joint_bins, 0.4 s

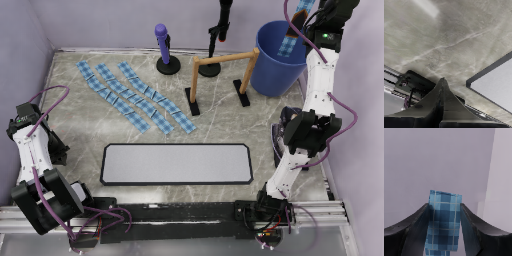R joints -10 112 124 16 0 -1, 557 -415 571, 85 -16 50, -20 -98 2, 45. L joints 32 63 45 -64 -2 -12, 134 388 92, 11 11 -99, 69 -72 0, 0. Camera -217 -6 980, 49 -4 -87, 1 -100 6

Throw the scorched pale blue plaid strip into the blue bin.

128 130 127 130 128 129 81 128 128 128 128 128 128 0
